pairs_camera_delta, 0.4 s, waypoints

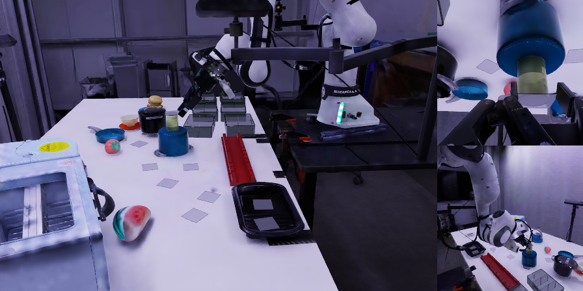R -131 -119 1301, -62 76 21, 15 38 -91, 49. Camera 534, 0 -92 -38

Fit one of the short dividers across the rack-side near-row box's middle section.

position x=+3 y=-20 z=-5 rotation rx=+0.3 ry=+0.7 rz=-2.0 grip=-14
